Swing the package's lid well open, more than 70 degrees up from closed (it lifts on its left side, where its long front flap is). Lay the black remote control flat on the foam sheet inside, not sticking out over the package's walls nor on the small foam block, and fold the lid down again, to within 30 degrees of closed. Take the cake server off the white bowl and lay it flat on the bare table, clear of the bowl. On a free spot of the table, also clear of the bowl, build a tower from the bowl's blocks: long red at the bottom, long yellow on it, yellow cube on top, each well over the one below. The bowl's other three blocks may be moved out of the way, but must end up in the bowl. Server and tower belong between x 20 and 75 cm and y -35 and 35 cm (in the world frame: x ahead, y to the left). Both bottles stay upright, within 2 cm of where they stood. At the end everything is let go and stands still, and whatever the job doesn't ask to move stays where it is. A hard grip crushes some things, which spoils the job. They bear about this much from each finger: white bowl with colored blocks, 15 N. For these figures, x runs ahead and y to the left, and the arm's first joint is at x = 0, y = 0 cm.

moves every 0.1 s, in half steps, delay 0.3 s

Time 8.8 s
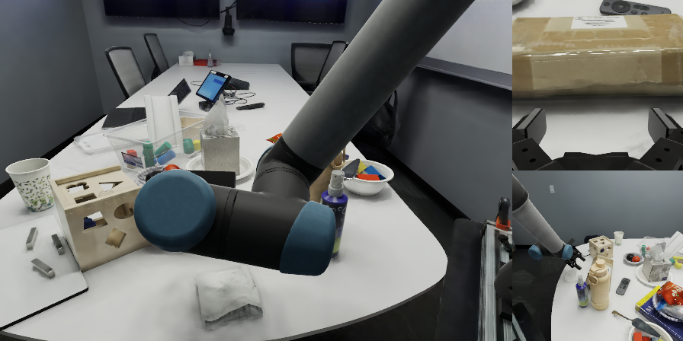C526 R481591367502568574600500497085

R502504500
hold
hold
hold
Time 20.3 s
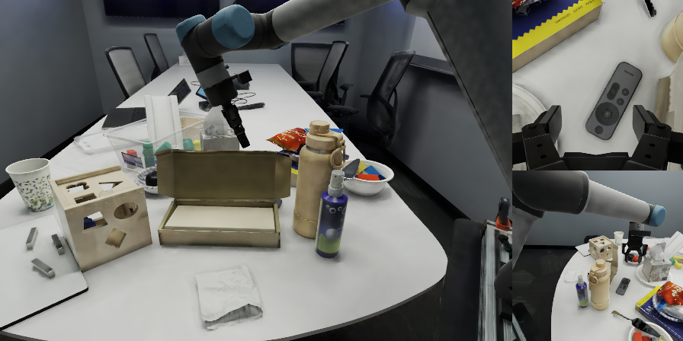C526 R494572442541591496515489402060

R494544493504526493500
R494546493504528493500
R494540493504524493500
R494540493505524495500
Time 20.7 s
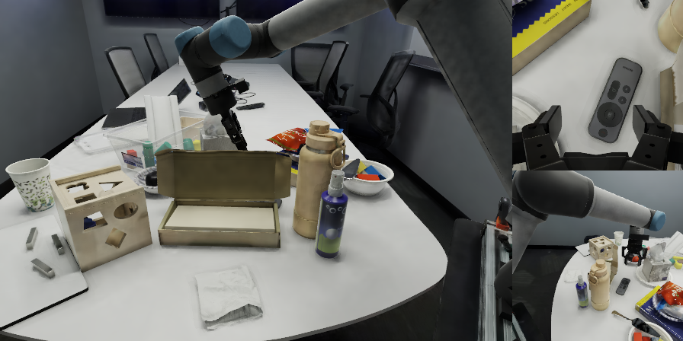C526 R494577441544590494504491400060

R494538493505522495500
R492536494505522495500
R492536494505520495500
R493532496503518495500
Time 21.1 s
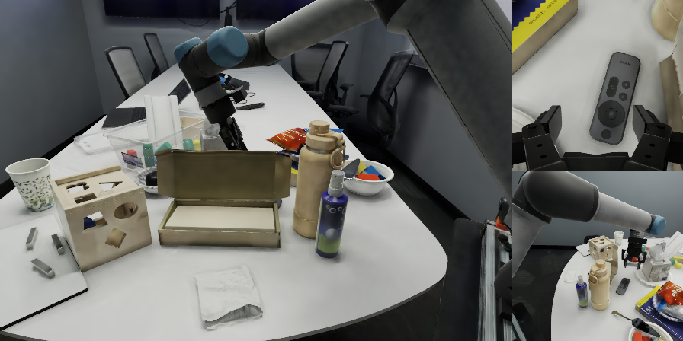C526 R494583441546588490492493401060

R495530495503518495500
R495526495503514495500
R495522495503514495500
R495522495503512495500
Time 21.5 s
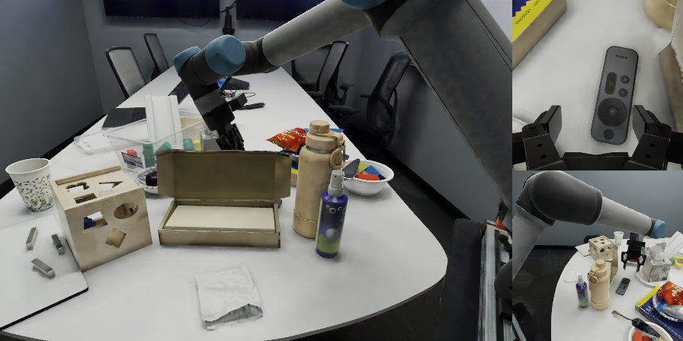C526 R493587440547588488483495402060

R495520495501512498500
R495518495501510498500
R495516495501510498500
R495514497501508498500
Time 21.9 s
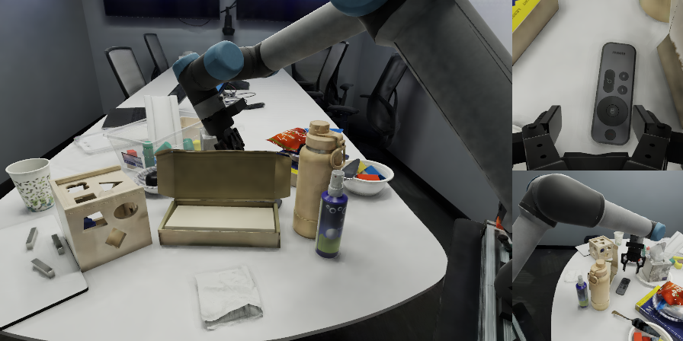C526 R493590440548587486478497403060

R495514497501508498500
R496512499501508498500
R496512499501506498500
R496510499501506498500
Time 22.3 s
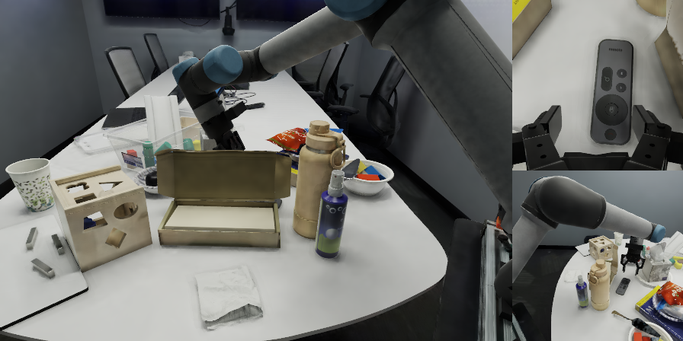C526 R493592439548586485474498403060

R496510499
R495508497500506500500
R495508497
R495508497500506500500
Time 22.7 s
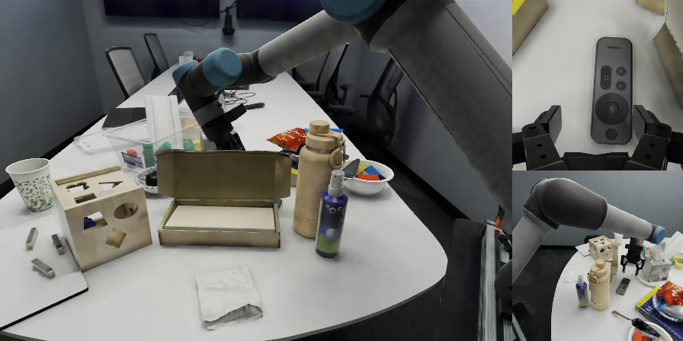C526 R493593439549586484472499404060

R496508499
R496508499501506498500
R496508501
R498508500
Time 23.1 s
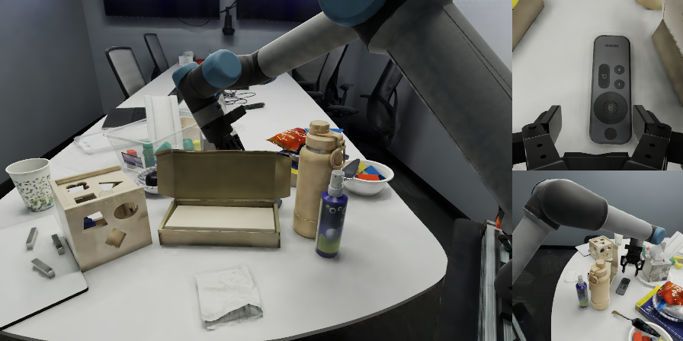C526 R493594439548586483469499405060

R498508500502506500500
R498506499
R498506499
R498504499
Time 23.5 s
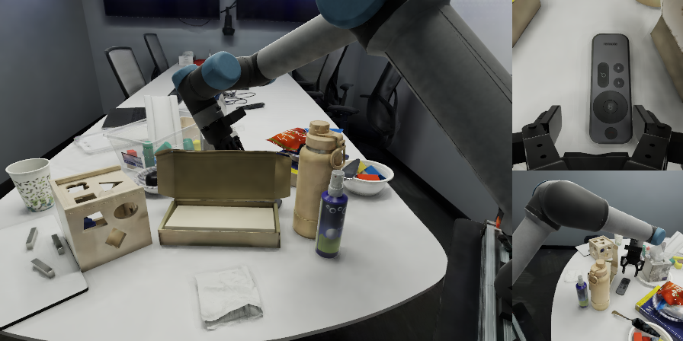C526 R493595439549586483468500405060

R498504500
hold
hold
hold
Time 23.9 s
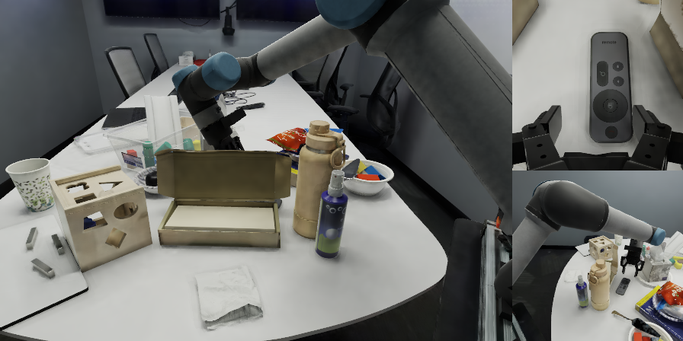C526 R493596439548586483466500406060

hold
hold
hold
hold
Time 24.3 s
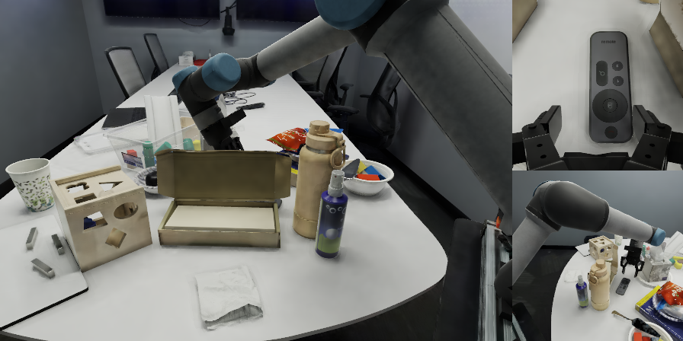C526 R493596439548586483466500406060

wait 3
R502510493
R505520488
R508530484
R511538479
R512542474
R509532479
R511534479
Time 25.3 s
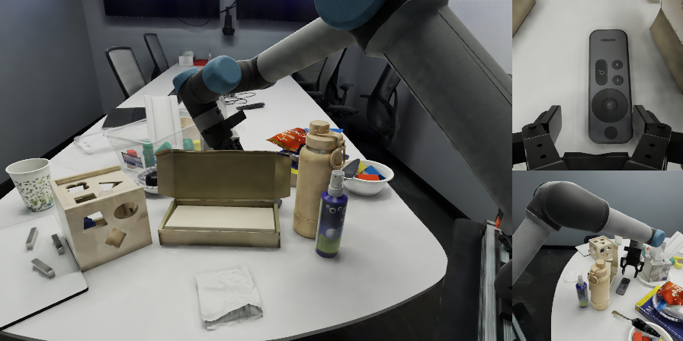C526 R493598438548586483466500406060

R512534481
R512530483
R511526485
R509520487
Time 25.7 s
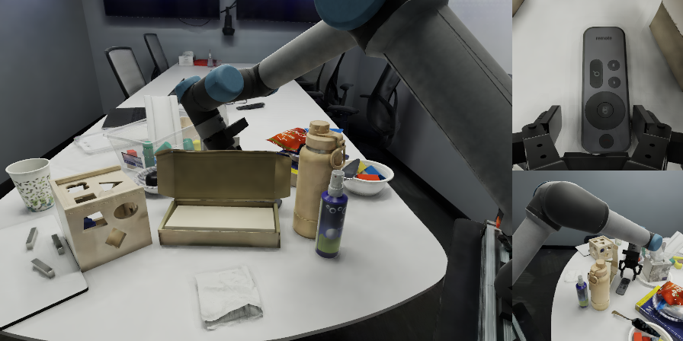C526 R494602436548586483466500406060

R508516490
R506514492
R504510493
R505508495
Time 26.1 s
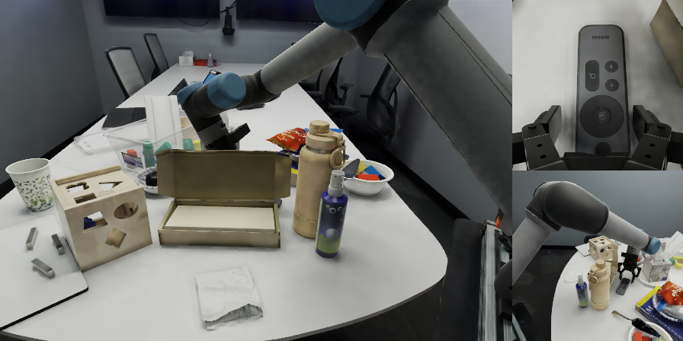C526 R496606435548586483466500406060

R503504495500500498460
R503504495500500498460
R501502496500500498460
hold
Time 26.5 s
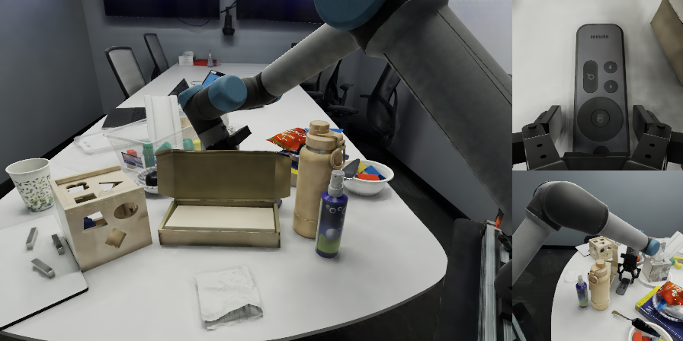C526 R496607434548586483466500406060

R500500498500498500460
R500502498500498500460
R500502498500498500460
R500502498500500500460
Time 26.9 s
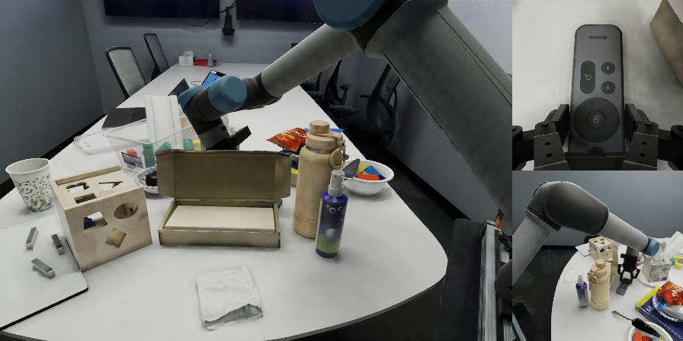C526 R496607434549586482465500406047

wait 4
R500488502
R501476504
R500444516498498500490
R497414530498496500490
R496382544499494502490
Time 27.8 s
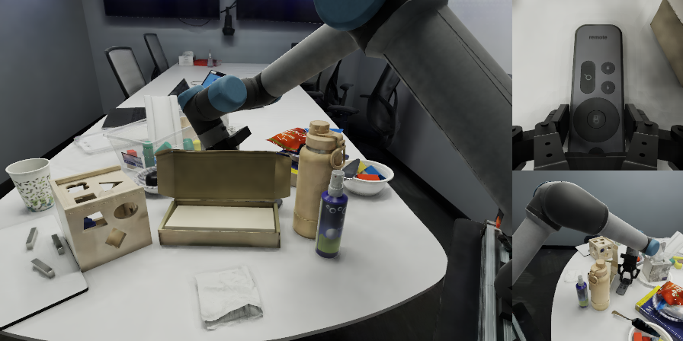C526 R497607434549585482466500406047

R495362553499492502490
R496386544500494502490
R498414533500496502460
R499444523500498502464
